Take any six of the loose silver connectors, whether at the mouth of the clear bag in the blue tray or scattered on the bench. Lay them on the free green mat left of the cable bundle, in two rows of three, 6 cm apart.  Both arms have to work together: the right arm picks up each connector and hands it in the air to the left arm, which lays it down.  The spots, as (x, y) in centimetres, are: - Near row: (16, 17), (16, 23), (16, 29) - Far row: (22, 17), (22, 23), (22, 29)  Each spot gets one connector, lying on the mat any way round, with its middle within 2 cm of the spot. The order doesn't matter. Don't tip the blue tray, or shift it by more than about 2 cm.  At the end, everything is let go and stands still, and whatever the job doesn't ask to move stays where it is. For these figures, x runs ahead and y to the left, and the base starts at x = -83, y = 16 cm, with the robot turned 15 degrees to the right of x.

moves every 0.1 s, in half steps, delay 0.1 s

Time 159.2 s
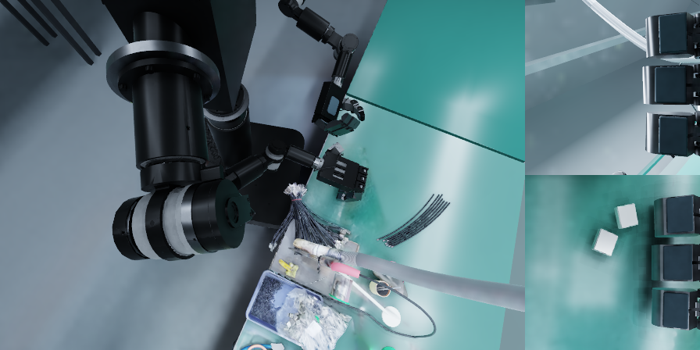C571 R573729323492600502454494589035e470667294 L586692363569448450435485426024e528670477 E500550

R498488509500516500500
R502480502
R503486495500482500500
R503494493498464500500
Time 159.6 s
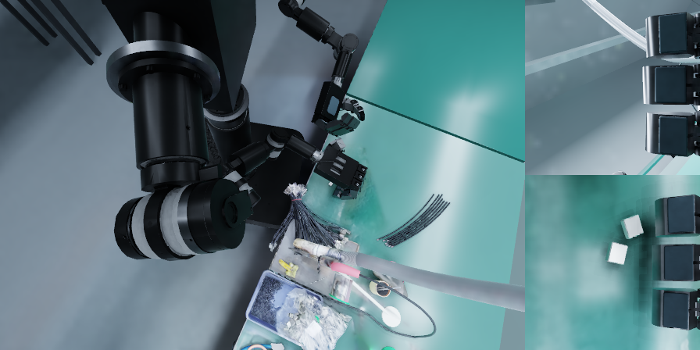C571 R573726325492600503461494592035e472664299 L586692363569448450435485426024e528670477 E500550

R500504490496452501496
R500506490496446501500
R501504487496444501500
R501504487496444501500e505516366
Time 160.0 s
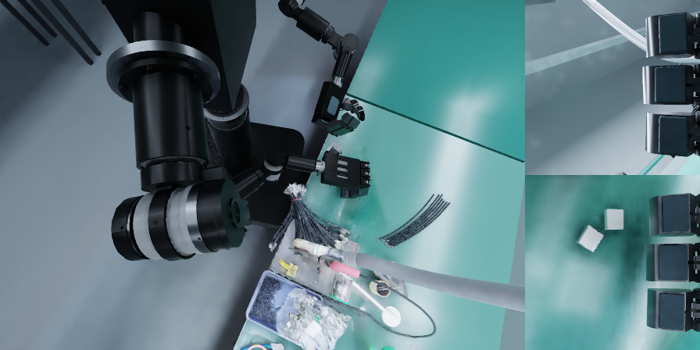C571 R574726323492600498431496572030e465671278 L586692363569448450435485426024e528670477 E500550

R502504489496458501500
R501506487496468501500
R501502494498484500500
R499502494
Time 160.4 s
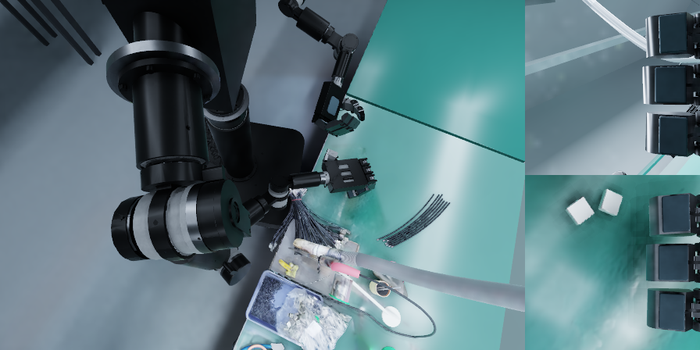C571 R574726322493600494413497549030e466673258 L586692363569448450435485426024e528670477 E500550

hold
hold
hold
R500500502500490500500
R498500502500480500500
